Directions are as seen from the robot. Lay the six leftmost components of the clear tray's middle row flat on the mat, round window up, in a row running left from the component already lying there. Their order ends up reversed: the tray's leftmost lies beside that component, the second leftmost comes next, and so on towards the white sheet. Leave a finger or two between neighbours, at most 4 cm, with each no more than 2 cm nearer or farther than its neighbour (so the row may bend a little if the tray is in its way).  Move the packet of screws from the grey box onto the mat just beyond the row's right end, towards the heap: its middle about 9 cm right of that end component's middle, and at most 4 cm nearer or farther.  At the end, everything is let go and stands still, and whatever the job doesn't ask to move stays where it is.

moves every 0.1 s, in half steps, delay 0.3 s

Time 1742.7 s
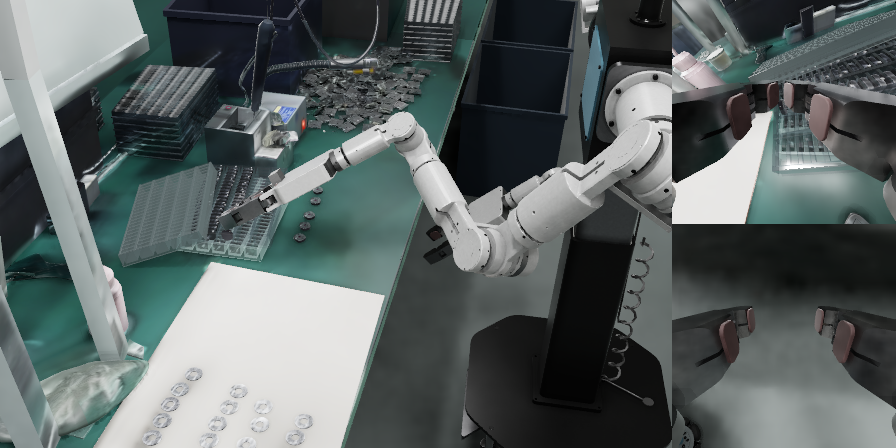C536 R576900771427567515519499598101e710772723 L440776630414550494514535593023e570750568 E500528

hold
L502496498
L502490498
L502488500
L500486500
L498486498
L498488498
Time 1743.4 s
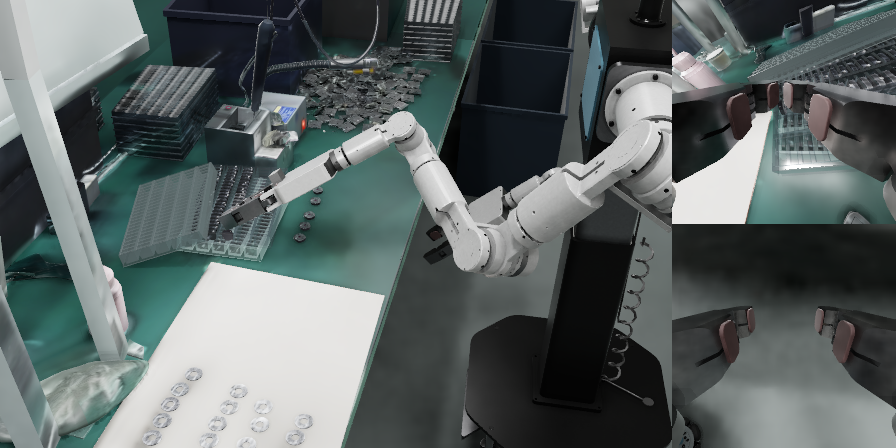C536 R576900771427567515519499598101e710772723 L440776630414551493514536592023e569750568 E500528

L500492498500496490500
L499494496500492478500
L498490498502492477500
L498490498502494481500e461432520
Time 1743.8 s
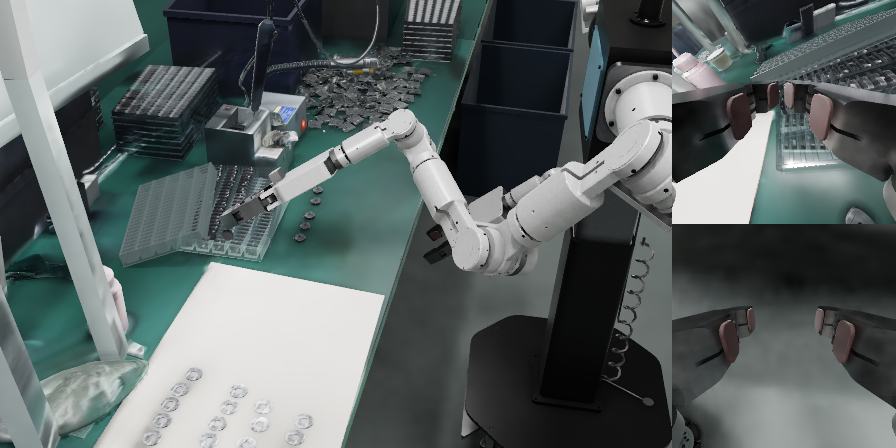C536 R576900771427567515519499598101e710772723 L441775629416554492515536592023e568746570 E500528

L498496498501496485500e462438505
L495494497499498494500
L496496499
L498502502
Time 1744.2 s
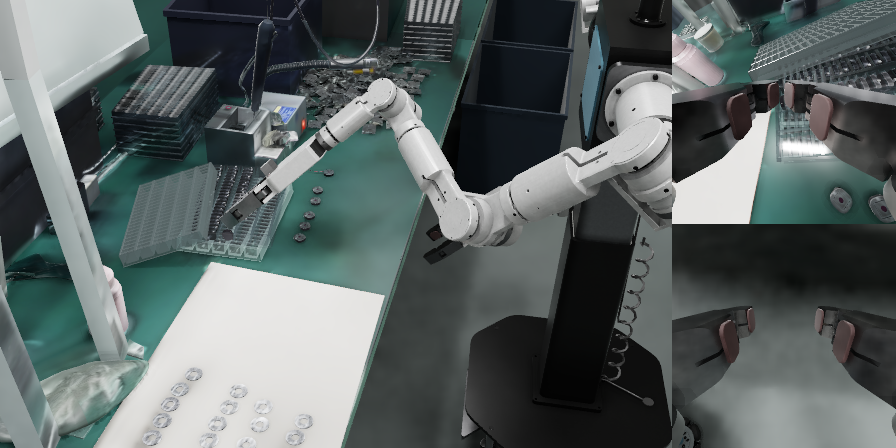C536 R576900771427567515519499598101e710772723 L441774629426566490516532593023e562736576 E500528

L500504500e489490486
L500504500e487490484
L497502496
hold
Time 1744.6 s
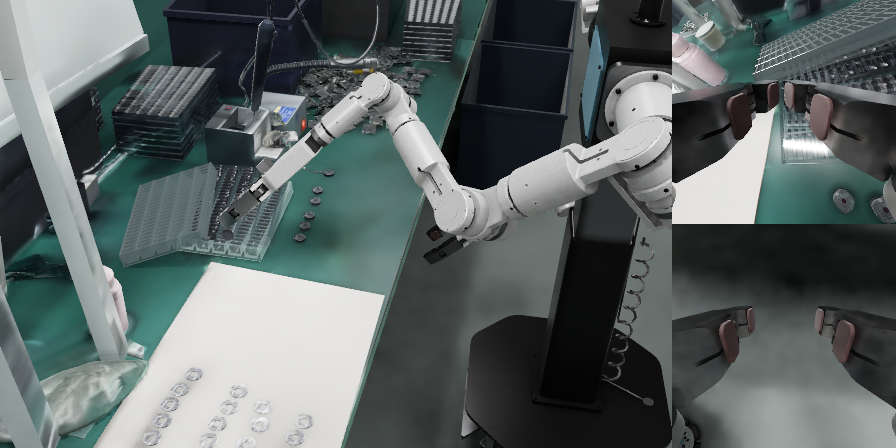C536 R576900771427567515519499598101e710772723 L441776629427567489516532593023e560733576 E500528

hold
hold
hold
L498498502500500500505
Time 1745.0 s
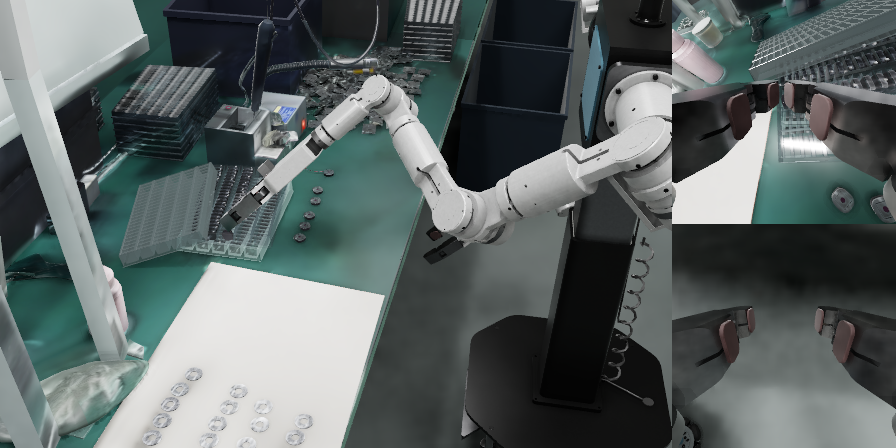C536 R576900771427567515519499598101e710772723 L441776628427567489516533593023e559732574 E500528

L496498503500500500505
L496496503
L496498501
L496498503
L496500501
hold
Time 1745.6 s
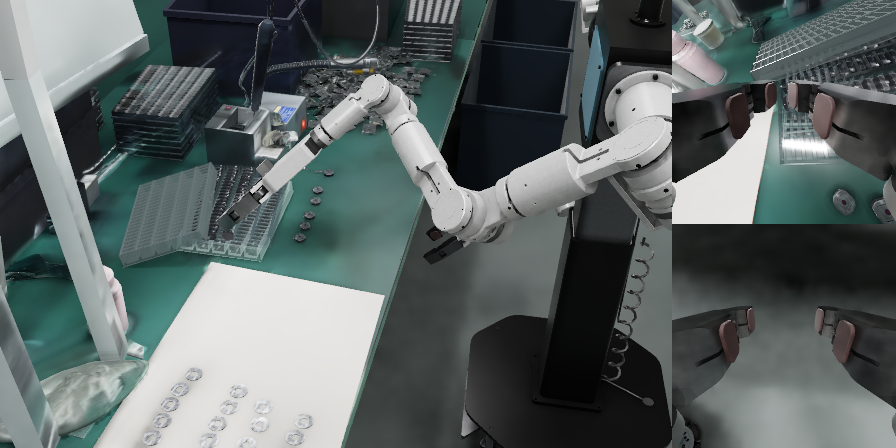C536 R576900771427567515519499598101e710772723 L440775628427567488515533593028e559731575 E500528

L500502500e493492493
Le493492493
hold
hold
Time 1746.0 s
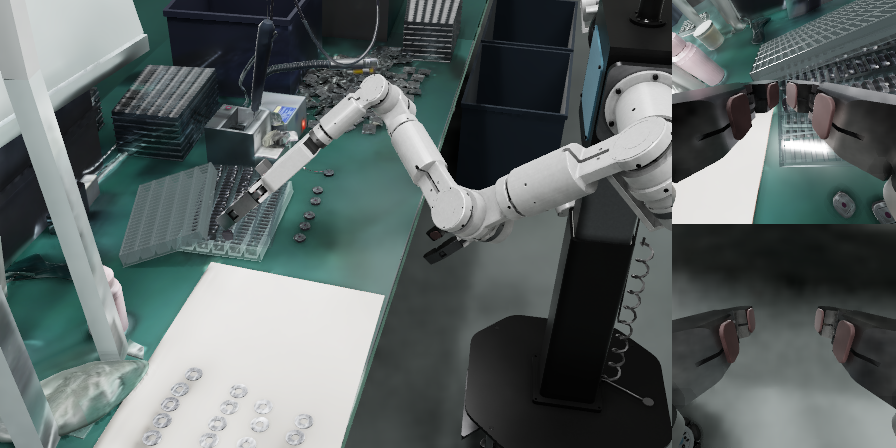C536 R576900771427567515519499598101e710772723 L440776629427567489516533593027e559731575 E500528

hold
hold
hold
L500500500500500500505
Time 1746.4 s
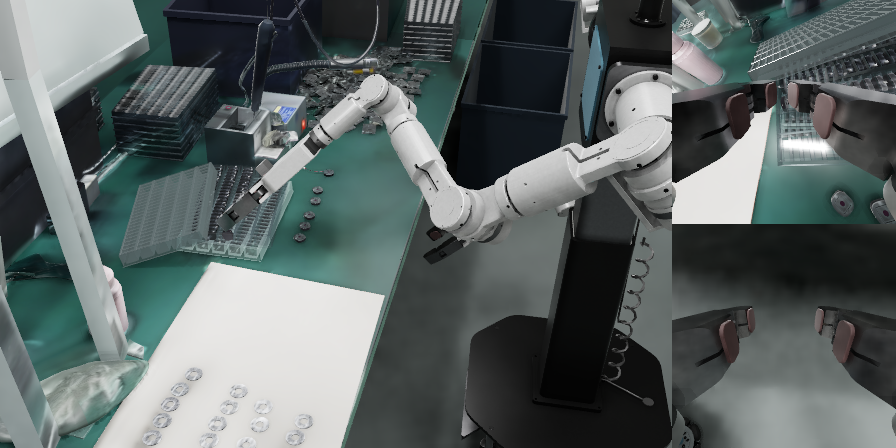C536 R576900771427567515519499598101e710772723 L440776629427567489516533593023e558730574 E500528

hold
hold
hold
hold
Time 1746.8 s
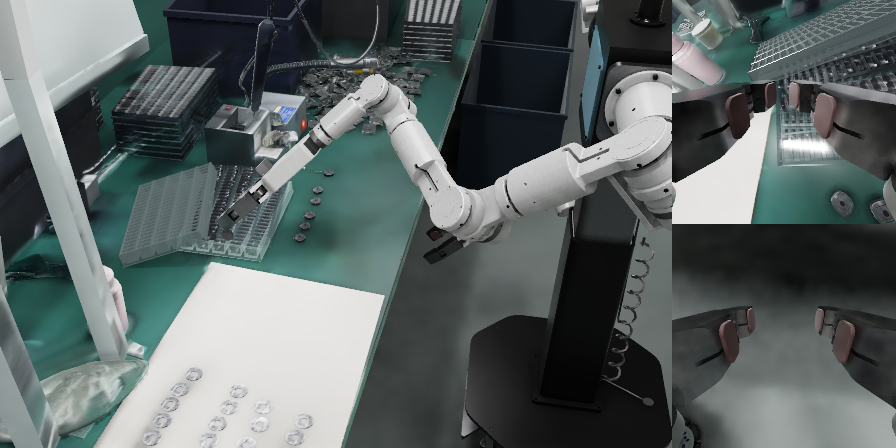C536 R576900771427567515519499598101e710772723 L440776629427567489516533593030e558730574 E500528

hold
hold
hold
hold
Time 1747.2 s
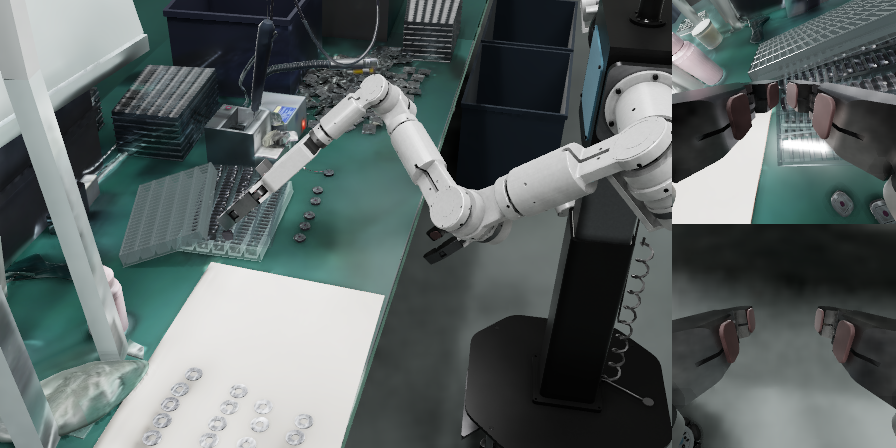C536 R576900771427567515519499598101e710772723 L440776629427567489516533593029e558730574 E500528

hold
hold
hold
hold
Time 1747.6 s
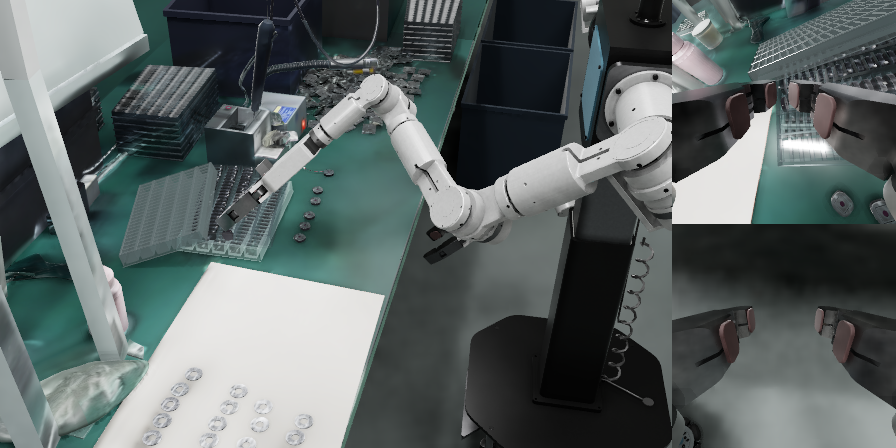C536 R576900771427567515519499598101e710772723 L440776629427567489516533593027e558730574 E500528

hold
hold
hold
hold
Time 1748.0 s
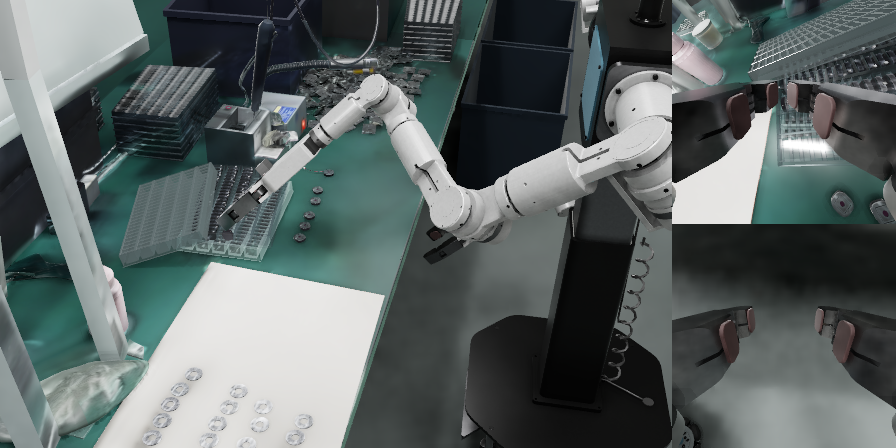C536 R576900771427567515519499598101e710772723 L440776629427567489516533593030e558730574 E500528

hold
hold
hold
hold
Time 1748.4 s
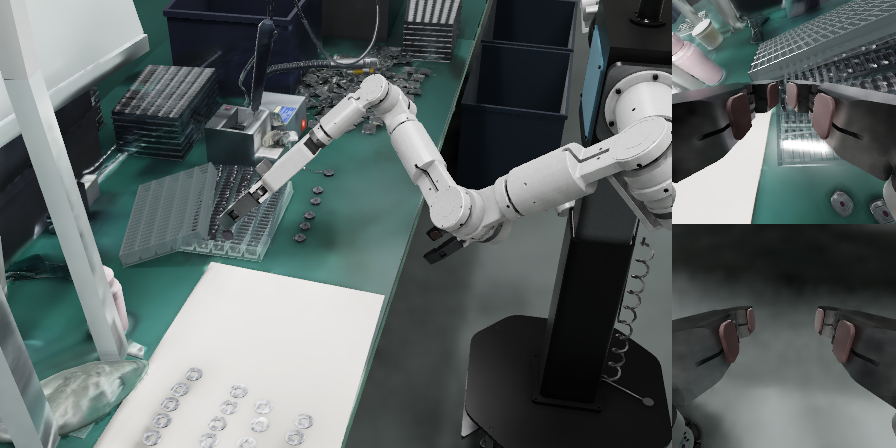C536 R576900771427567515519499598101e710772723 L440776629427567489516533593024e558730574 E500528

hold
hold
hold
hold
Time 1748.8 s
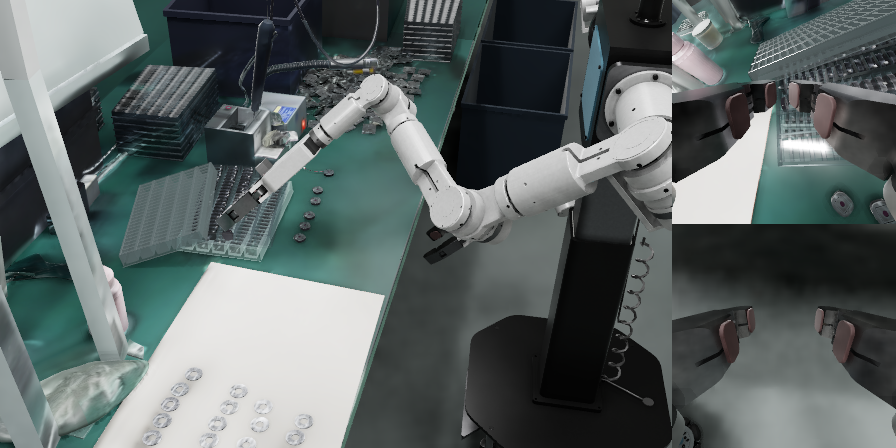C536 R576900771427567515519499598101e710772723 L440776629427567489516533593027e558730574 E500528

hold
hold
hold
hold
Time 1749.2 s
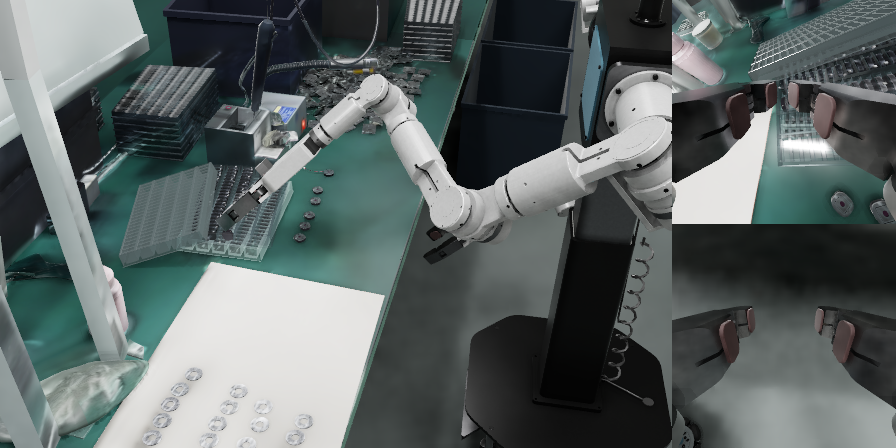C536 R576900771427567515519499598101e710772723 L440776629427567489516533593030e558730574 E500528

hold
hold
hold
hold
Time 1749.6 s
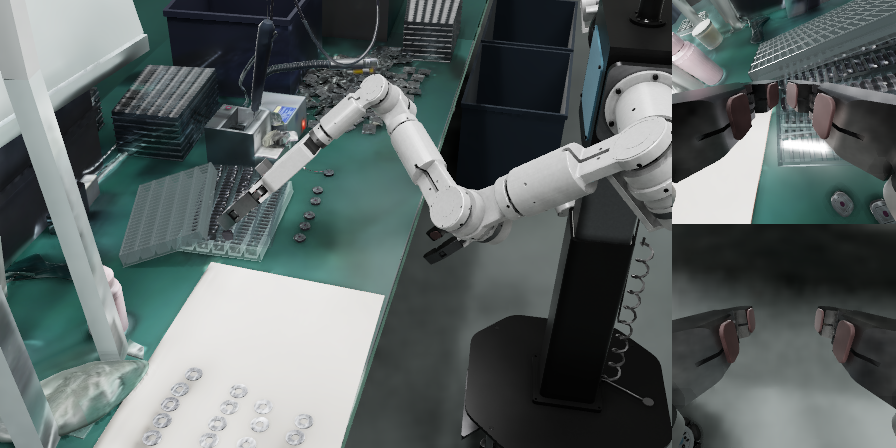C536 R576900771427567515519499598101e710772723 L440776629427567489516533593023e558730574 E500528

hold
hold
hold
hold
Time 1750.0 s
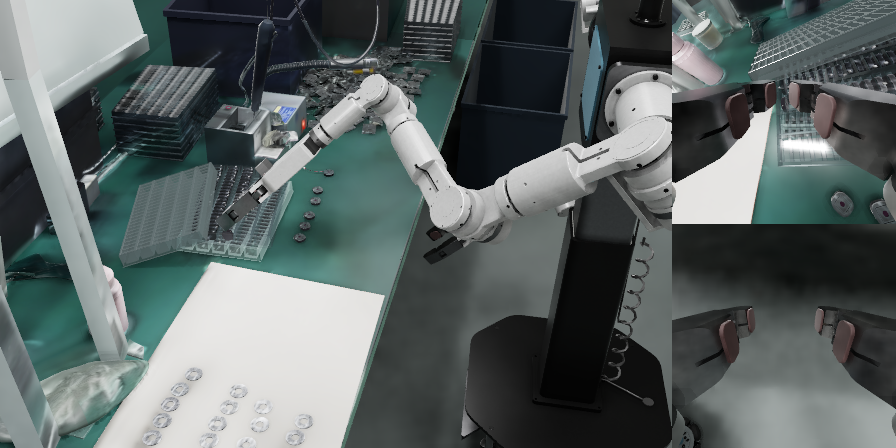C536 R576900771427567515519499598101e710772723 L440776629427567489516533593028e558730574 E500528

hold
hold
hold
hold
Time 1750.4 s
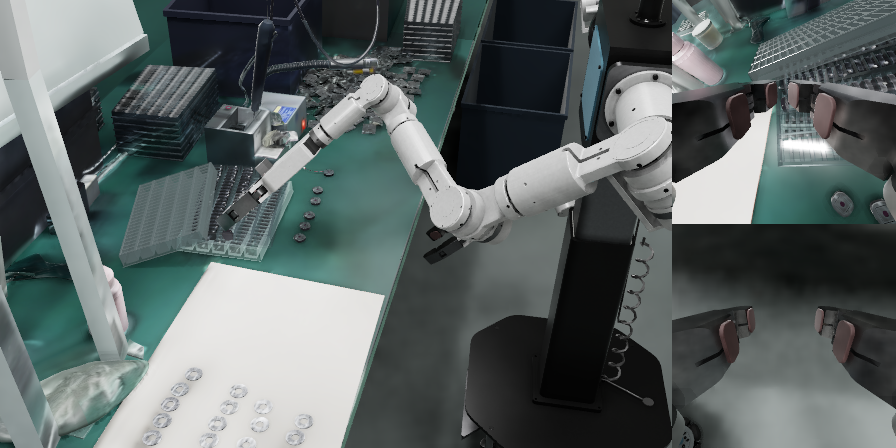C536 R576900771427567515519499598101e710772723 L440776629427567489516533593030e558730574 E500528

hold
hold
hold
hold
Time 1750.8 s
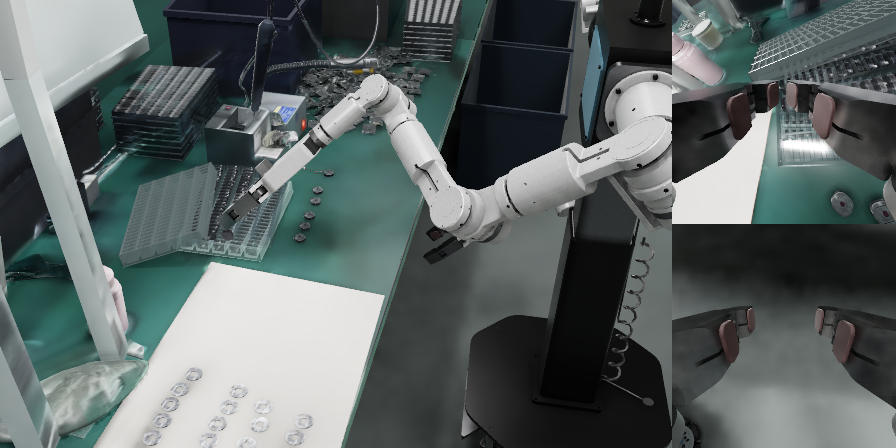C536 R576900771427567515519499598101e710772723 L440776629427567489516533593025e558730574 E500528

L498502500
L498504500
L500504500
L500506500
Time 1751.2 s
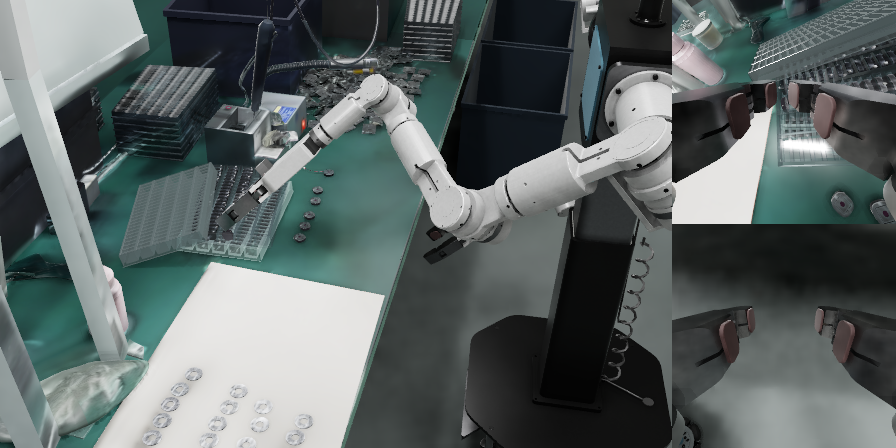C536 R576900771427567515519499598101e710772723 L439776629427567489516533593025e558730574 E500528

L500504500
L500504500
L500504500
hold
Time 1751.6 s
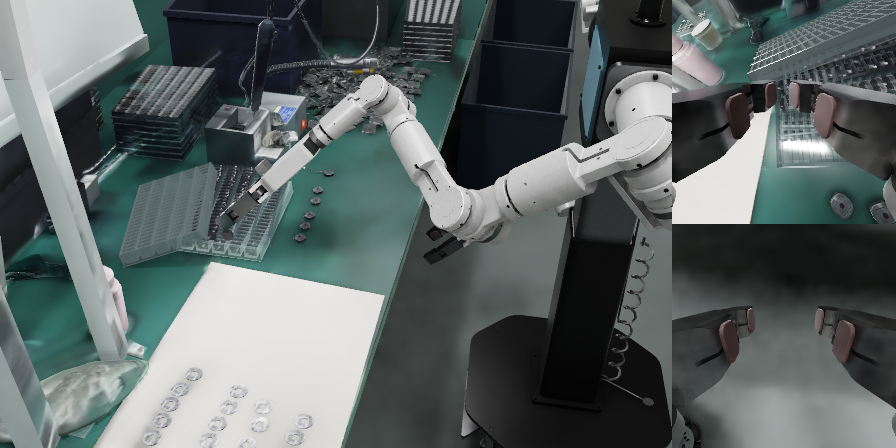C536 R576900771427567515519499598101e710772723 L439776629427567489516533593030e558730574 E500528

hold
hold
hold
hold
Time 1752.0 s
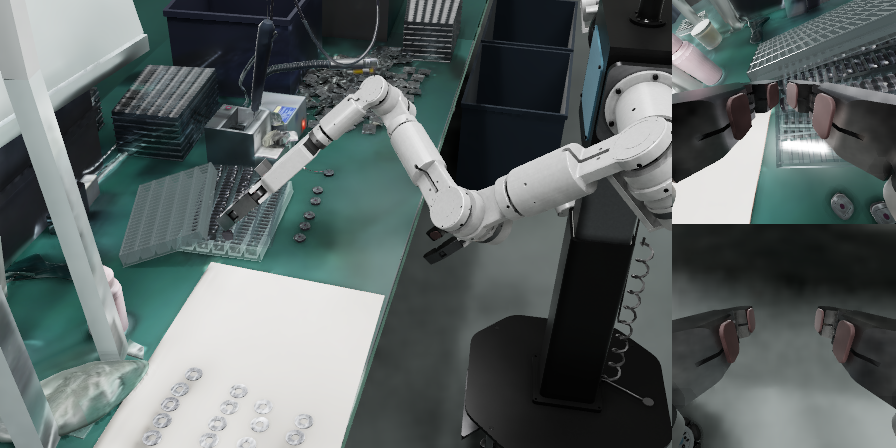C536 R576900771427567515519499598101e710772723 L439776629427567489516533593030e558730574 E500528

hold
hold
hold
hold
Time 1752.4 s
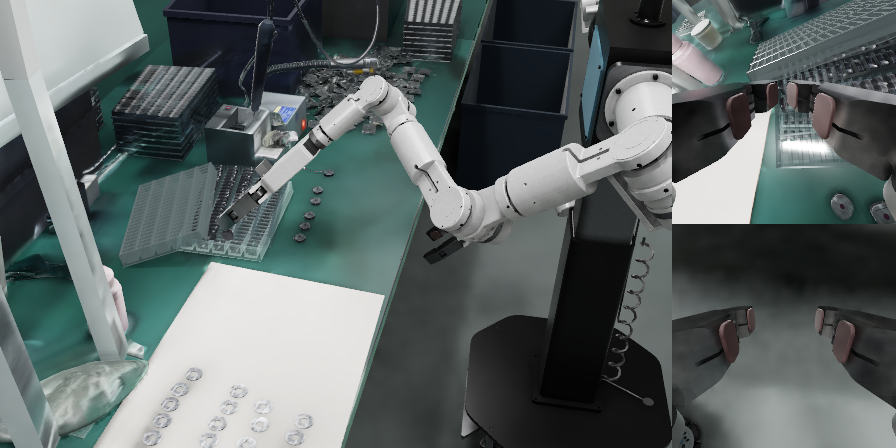C536 R576900771427567515519499598101e710772723 L439776629427567489516533593023e558730574 E500528

hold
hold
hold
hold
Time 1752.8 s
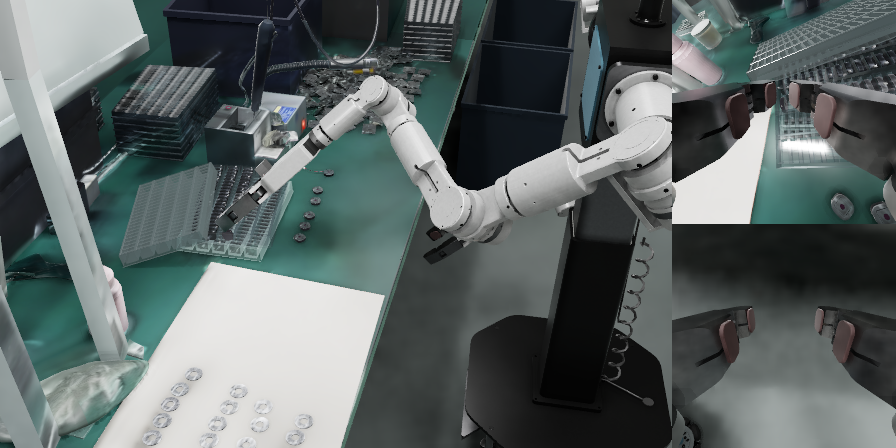C536 R576900771427567515519499598101e710772723 L439776629427567489516533593027e558730574 E500528

hold
hold
hold
hold
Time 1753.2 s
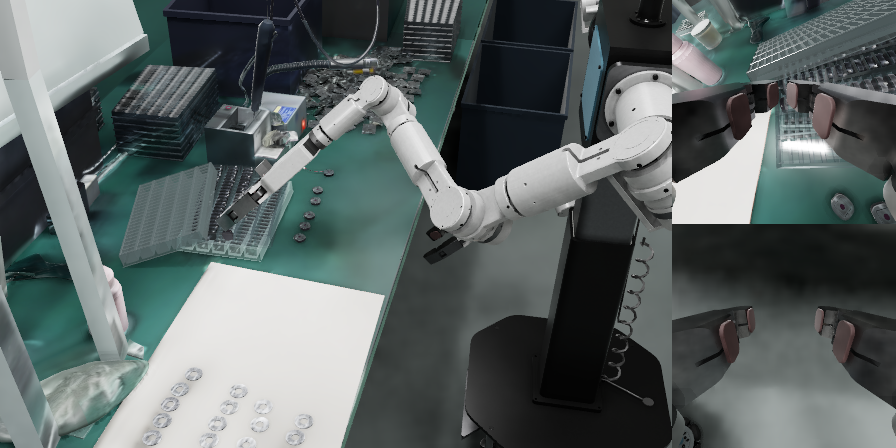C536 R576900771427567515519499598101e710772723 L439776629427567489516533593026e558730574 E500528

hold
hold
hold
hold
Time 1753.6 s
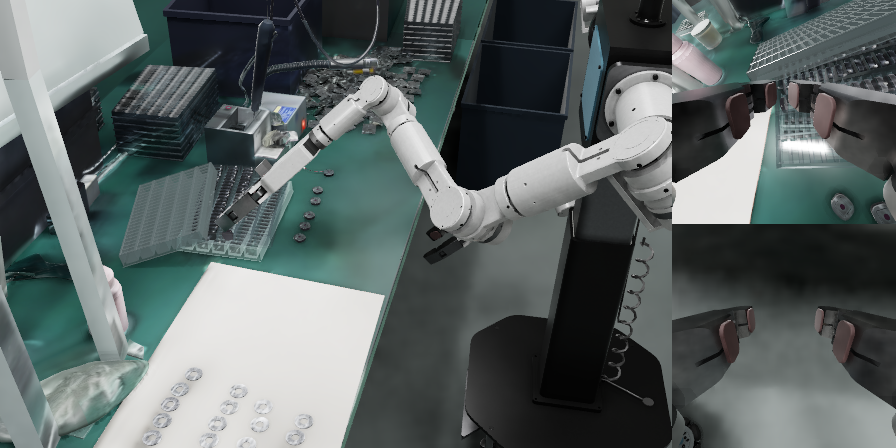C536 R576900771427567515519499598101e710772723 L439776629427567489516533593024e558730574 E500528

hold
hold
hold
hold
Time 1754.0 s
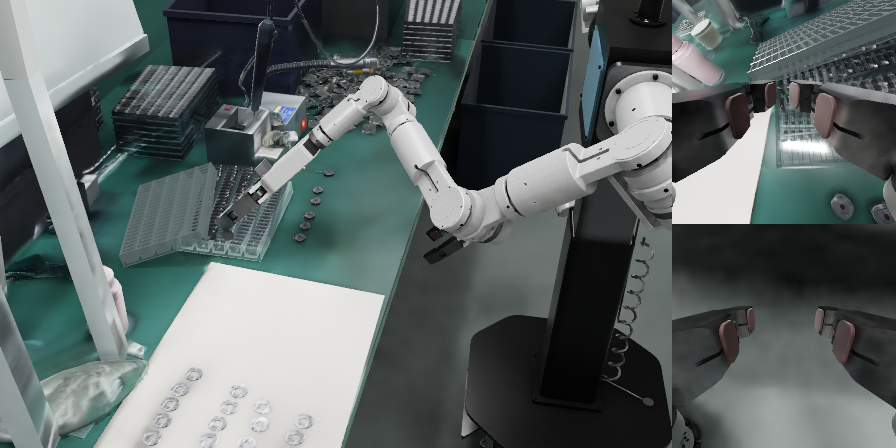C536 R576900771427567515519499598101e710772723 L439776629427567489516533593029e558730574 E500528

hold
hold
hold
hold
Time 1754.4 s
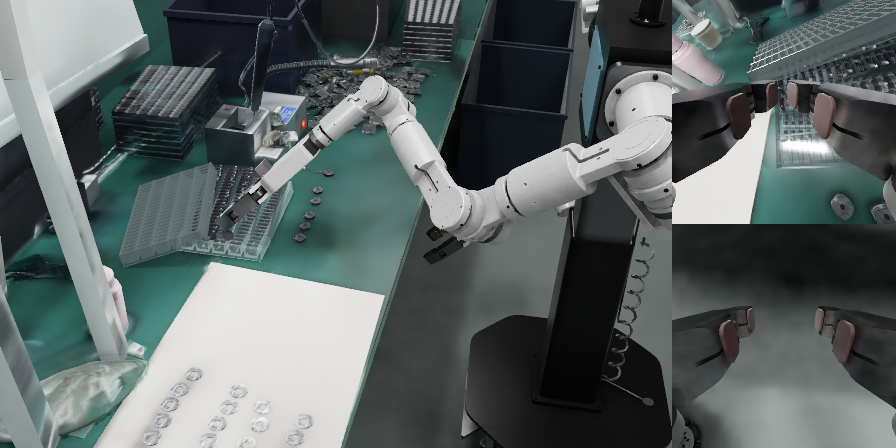C536 R576900771427567515519499598101e710772723 L439776629427567489516533593028e558730574 E500528

hold
hold
hold
hold
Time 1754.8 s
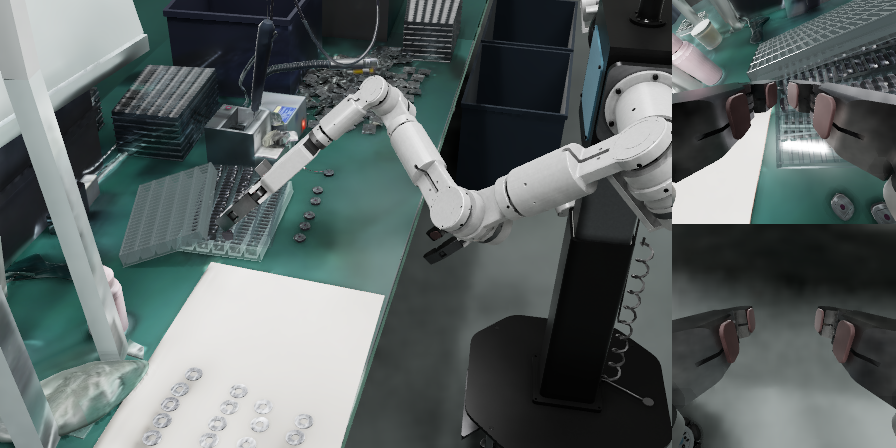C536 R576900771427567515519499598101e710772723 L439776629427567489516533593024e558730574 E500528

hold
hold
hold
hold
